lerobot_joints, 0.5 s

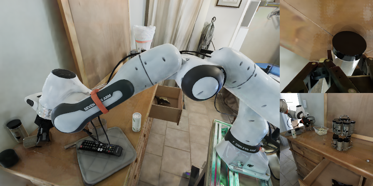R joints 28 59 3 -61 4 149 -29, 768 456 20, 37 30 -88, -80 58 -14, 44. Camera 238 597 515, 38 -76 -54, -88 -48 5
{"j1.pos": 28.0, "j2.pos": 59.5, "j3.pos": 3.2, "j4.pos": -61.1, "j5.pos": 4.0, "j6.pos": 148.8, "j7.pos": -29.0, "grip.pos": 50}

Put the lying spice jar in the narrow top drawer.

{"j1.pos": 23.3, "j2.pos": 40.9, "j3.pos": 5.1, "j4.pos": -84.5, "j5.pos": 5.3, "j6.pos": 152.2, "j7.pos": -30.4, "grip.pos": 5}
